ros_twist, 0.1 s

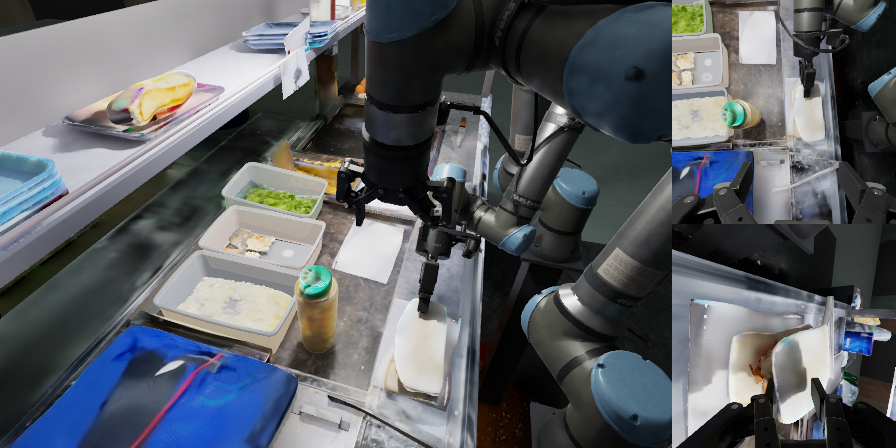R 322 150 88, -2 79 -61, -4 61 79, 40. L 383 301 395, 0 -23 -97, -100 4 -1, 88. Camera 321 747 740, 25 -76 -60, -95 -31 0

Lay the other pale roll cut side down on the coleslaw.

right_twist: {linear: {x: 0.003, y: -0.051, z: -0.016}, angular: {x: 0.00, y: 0.00, z: 0.00}}
right_gripper: {position: 0.040}
left_twist: {linear: {x: 0.000, y: 0.000, z: 0.000}, angular: {x: 0.00, y: 0.00, z: 0.00}}
left_gripper: {position: 0.087}
